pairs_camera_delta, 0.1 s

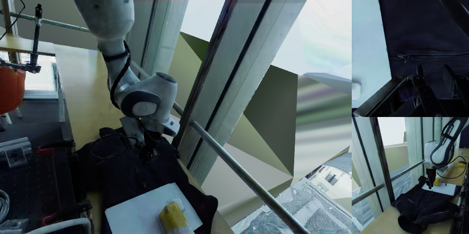R -126 166 683, -30 82 48, -50 -56 66, 34. Camera 631, 29 -83 -48

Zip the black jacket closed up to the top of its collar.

position x=+8 y=+3 z=-1 rotation rx=+0.1 ry=-0.3 rz=-0.7 grip=+1
